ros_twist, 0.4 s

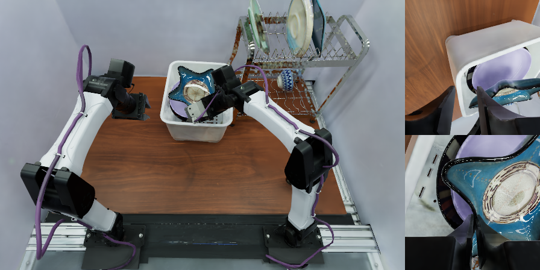R 434 -7 198, 34 55 -76, 68 42 60, 4. L 365 210 243, 43 -1 -90, 90 -5 43, 30. Camera -114 27 875, 52 -2 -85, 0 -100 2

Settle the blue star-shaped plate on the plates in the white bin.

right_twist: {linear: {x: 0.003, y: -0.010, z: -0.025}, angular: {x: -0.31, y: 0.09, z: 0.09}}
right_gripper: {position: 0.000}
left_twist: {linear: {x: 0.000, y: 0.000, z: 0.000}, angular: {x: 0.00, y: 0.00, z: 0.00}}
left_gripper: {position: 0.030}
